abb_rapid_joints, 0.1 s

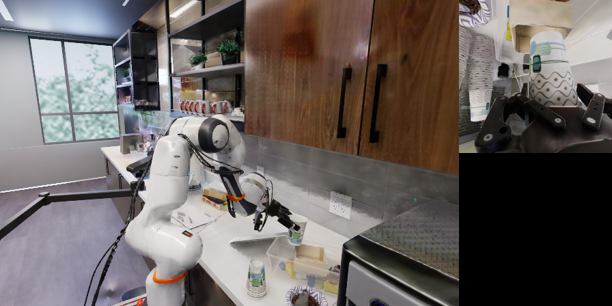R joints 29 12 -9 -129 -92 136 132, 622 102 236, 68 -49 -54, 59 81 1, 85. Camera -175 -700 786, 48 85 -21, 87 -49 0
MoveAbsJ [29.2,12.4,-9.4,-129.3,-91.9,136.3,132.5], vmax, fine, tool0;
g_MoveTo 84.6;

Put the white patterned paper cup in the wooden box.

MoveAbsJ [28.5,13.6,-10.0,-127.8,-92.8,137.4,131.6], vmax, fine, tool0;
